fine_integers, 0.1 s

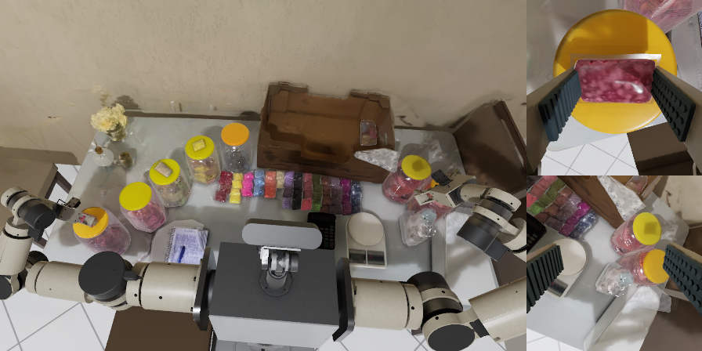R 335 -437 461, 57 -1 -82, 50 -79 35, 76. L 228 644 242, 24 -6 -97, -26 -96 0, 52. Camera -172 32 1280, 52 2 -86, 8 -100 2
33521,-43663,46096,26711,9050,8398,7560,22772,64369,24208,30588,-4096,3861,5201

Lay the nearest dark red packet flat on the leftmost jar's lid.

33521,-43663,46096,26711,9050,8398,7560,22676,64464,23504,30600,-4123,3802,1058
